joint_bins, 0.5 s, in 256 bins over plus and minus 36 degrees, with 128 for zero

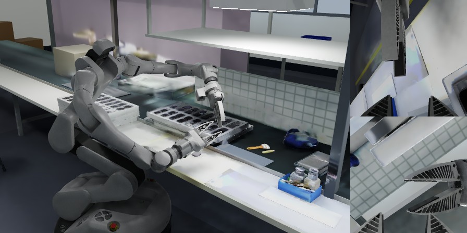R joints 28 -60 -123 -96 -57 -29 -50, 601 -35 163, 48 85 20, -75 28 60, 52. L joints -13 64 59 -102 4 -24 -44, 615 40 171, 41 -73 -55, -32 45 -83, 43. Camera 974 -1606 810, -32 88 -34, 94 34 0

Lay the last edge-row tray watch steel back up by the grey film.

128 128 128 128 128 128 128 112 122 128 121 107 178 112 112 95
